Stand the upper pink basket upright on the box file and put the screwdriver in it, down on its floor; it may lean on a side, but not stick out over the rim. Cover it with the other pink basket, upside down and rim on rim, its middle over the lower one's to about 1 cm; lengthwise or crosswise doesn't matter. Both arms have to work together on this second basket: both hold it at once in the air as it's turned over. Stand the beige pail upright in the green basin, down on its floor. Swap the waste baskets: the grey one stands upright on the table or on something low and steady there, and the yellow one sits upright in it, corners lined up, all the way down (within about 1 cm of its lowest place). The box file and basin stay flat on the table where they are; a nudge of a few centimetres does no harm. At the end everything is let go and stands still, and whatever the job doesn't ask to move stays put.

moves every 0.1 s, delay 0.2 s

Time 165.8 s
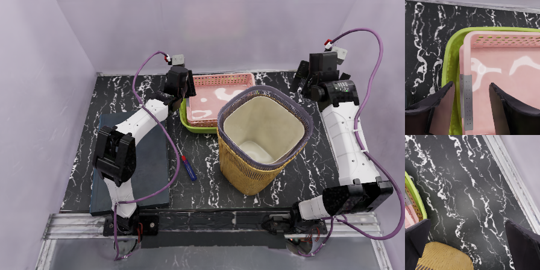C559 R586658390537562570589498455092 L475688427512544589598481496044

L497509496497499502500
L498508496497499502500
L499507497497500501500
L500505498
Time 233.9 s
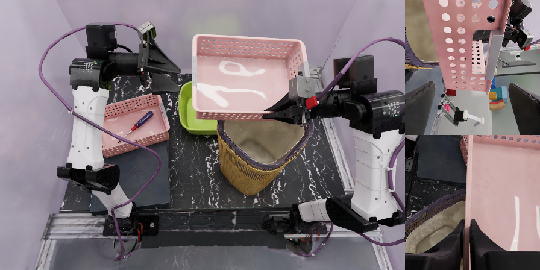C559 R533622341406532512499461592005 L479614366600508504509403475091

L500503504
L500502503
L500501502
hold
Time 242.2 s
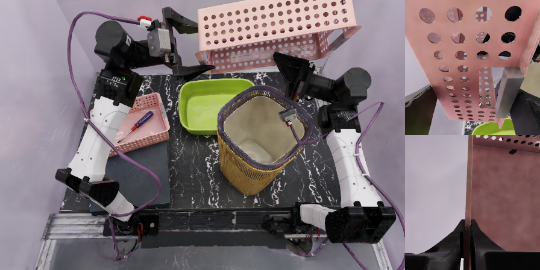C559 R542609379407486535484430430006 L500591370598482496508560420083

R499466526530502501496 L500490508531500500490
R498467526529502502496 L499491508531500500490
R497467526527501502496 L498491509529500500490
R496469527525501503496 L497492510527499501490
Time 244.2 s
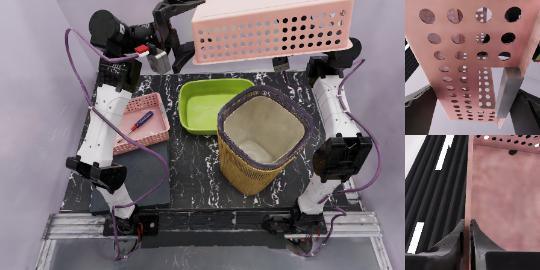C559 R539586394405473515486492401006 L497581375598483489514596477083

R503497506497502504496 L502502499
R503497505497502503496 L502502498
R504497505498502503496 L501502499
R504497504498502503496 L501502500
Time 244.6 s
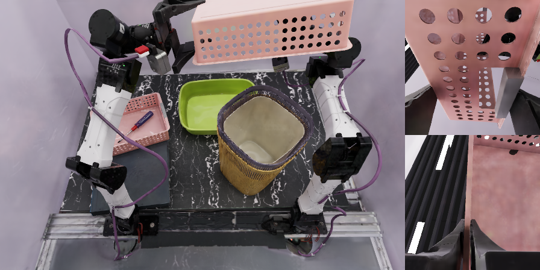C559 R539586394405473516486491401006 L497581375598484489514596477083

R503497503499502503496 L501502499
R502496502499502503496 L501502499
R502496502500502503496
R503496501
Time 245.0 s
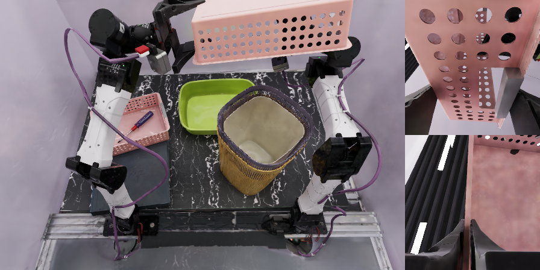C559 R539586395405473516486489401006 L497581375598484489514596477083

R503496500 L501501499
R503496499 L502501499
R503495499 L501501498
R502495498 L501500498
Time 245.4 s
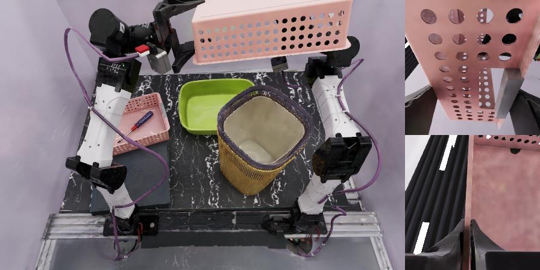C559 R539587396405472517486488402006 L497581375598484490513596477082

R502495498 L501500498
R502495498 L501500498
R502496498 L501500498
R501497498 L501500498
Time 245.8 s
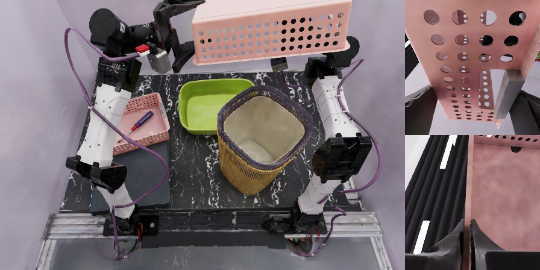C559 R539587396406471517486488402006 L497581375598484490513596476082

R501497498 L501500498
R501498498 L501500498
R501498498500500500538
R501498498500500500538
R499500497500499498531
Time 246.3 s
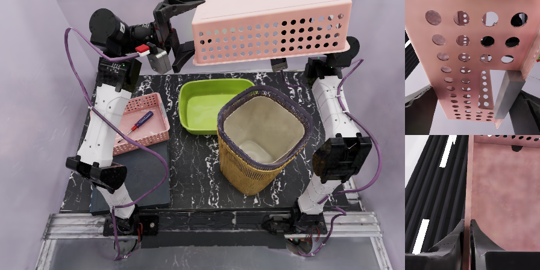C559 R539586396406470518485488402008 L497581375598484490513596476081

R494506492501496494500 L498502503
R493507491501495493500 L498502504
R493507491501495493500 L498502504
R493507491501495493500 L498502504
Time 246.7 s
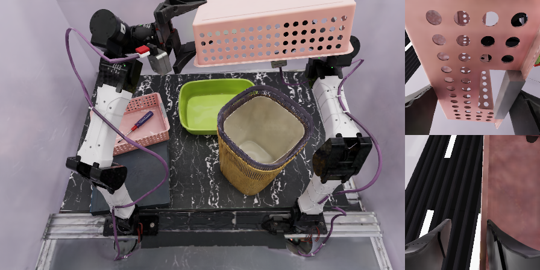C559 R541584398409465522482486403042 L498580374598483488513596477081

R496510487502495493500 L498502503
R498513483504495494500 L499502502
R506523483503495495500 L499502502
R512532484502496496500 L499501503
R517536490493498498500 L499499503
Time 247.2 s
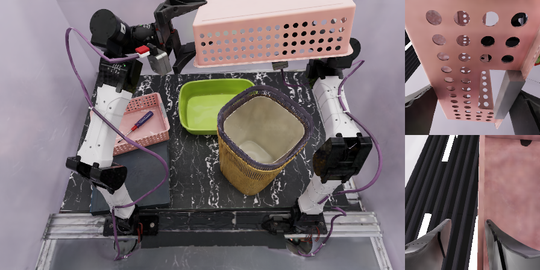C559 R541586396408467519484488402042 L498581374598484487512596476081

R519538496484499499500 L498495503503498498490
R514531500470499502500 L497491504506496496490
R510525506459500505500 L497488503507496495490
R507522507453501508500 L497488503508496495490
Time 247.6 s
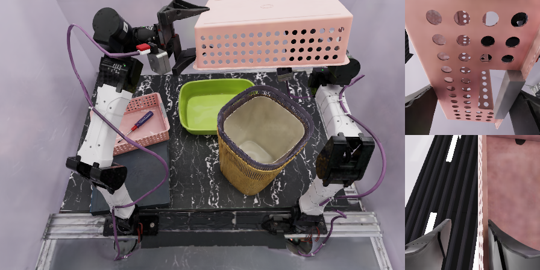C559 R548595394408467522483481403042 L498584374598488485507595469081

R506522511449502511500 L497487502508496495490
R509528516446504514500 L497487500507497495490
R510536523444506516500 L498489499505498496490
R511544526442508518483 L490490495504499497490
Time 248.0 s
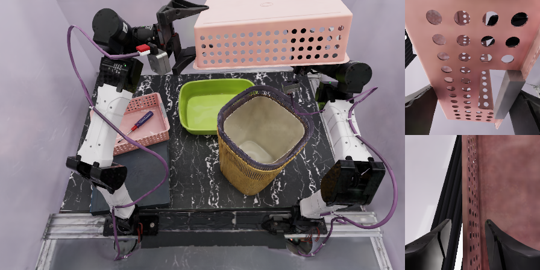C559 R549595388411469533485451414042 L498583374598486486509595472081

R510548524442509519483 L482490492503501498490
R508550520443509519481 L465493493502500498490
R506553515443509519492 L452493489503500499490
R504555512444509519495 L447506491503490496490
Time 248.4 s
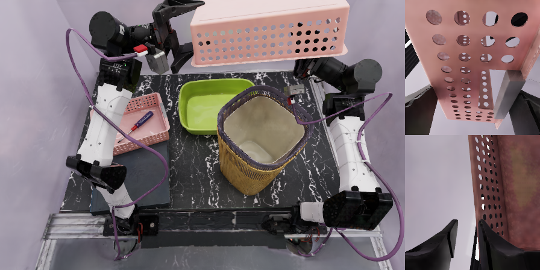C559 R553598388420473553489418443025 L495582376598484488513596475081

R504553509445510519500 L449517493503481493490
R503548502447511519500 L459530490501475492490
R502546497449512519500 L463525490505469490490
R501547493450512519500 L466525496506465490490
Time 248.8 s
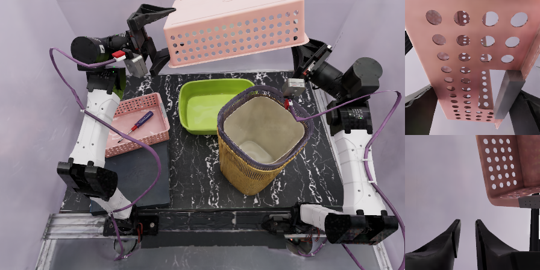C559 R555607388431487571503401485019 L480591381598482501518594472081

R501549491450513519500 L465533507503462492490
R500550489450513519500 L464540515500461494490
R499550488450514518500 L463545518498460496490
R498552489450515518500 L463547515497460499490
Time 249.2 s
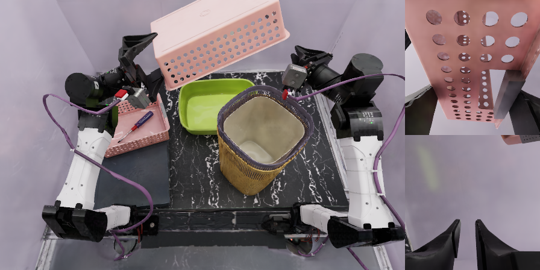C559 R557613384443506582521405522019 L470600374592473528532593484081

R497554488450515518500 L464546510498461501490
R497554485451516518500 L465543503499462503490
R496552482452517518500 L465541499500463505490
R493549479453518518500 L464540497500463507490
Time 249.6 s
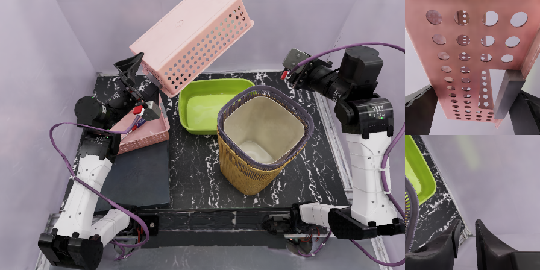C559 R558620380454530584542424550019 L460616377574473561539592493081

R492547478453519518500 L463539495499464508490
R491546479455519517500 L463538493499465509490
R490545480457519515500 L463537492499465509490
R489547484463514511500 L463535490499466510490
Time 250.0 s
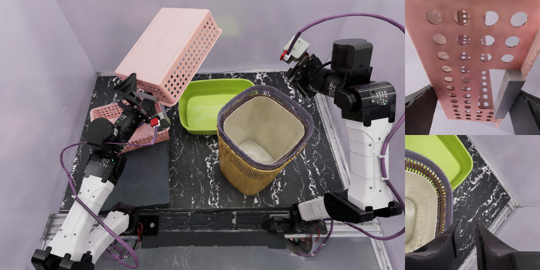C559 R559628375464553576564454562019 L452632376550480585534594502081

R488546489469508506500 L464533488498467510490
R488540493476502504500 L464530486498468509490
R487532497482499502500 L465529484498468509490
R486524499487497503500 L467529483497469509490
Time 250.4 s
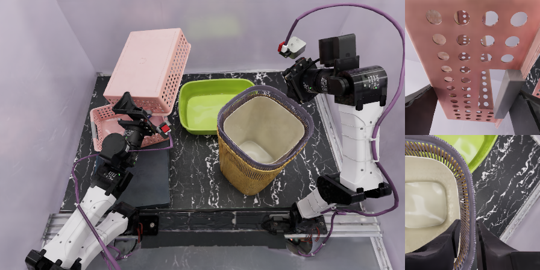C559 R559638372471572564577478560019 L443647374521490597522597505081

R486519500490496503500 L468527483497470508490
R486515501492495503500 L471524483498472507490
R486513501493495503500 L474524483499473506490
R486513501494495503500 L485526489501482504490
